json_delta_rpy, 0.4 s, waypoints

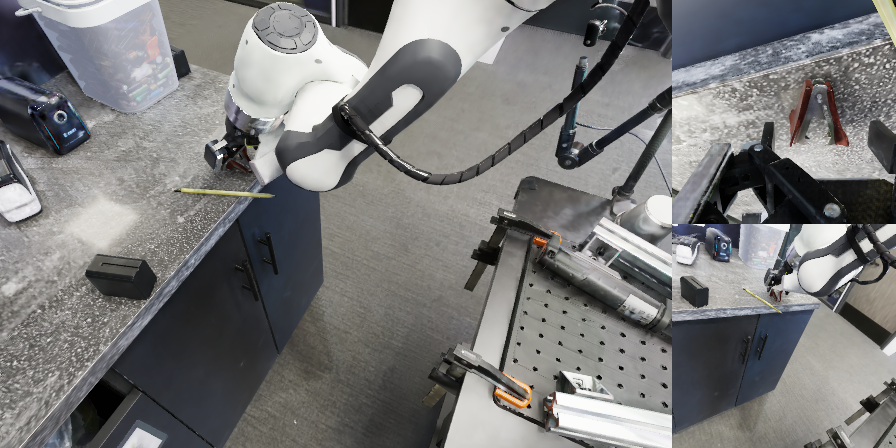R 830 -18 32, 49 -13 -86, 26 97 0, 70. Camera 400 382 535, 30 -54 -79, -87 -49 0

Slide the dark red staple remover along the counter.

{"arm": {"position": {"x": 3.2, "y": -2.4, "z": -8.8}, "rotation": {"roll": 0.0, "pitch": 0.7, "yaw": -1.5}}}
